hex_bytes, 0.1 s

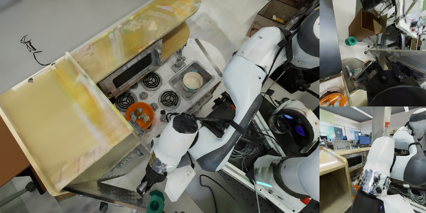R -55 698 -85, -35 75 -56, -57 -65 -51, 30. Camera 973, 0 95 33, 100 0 0

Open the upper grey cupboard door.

8078158157FE8087F9A85
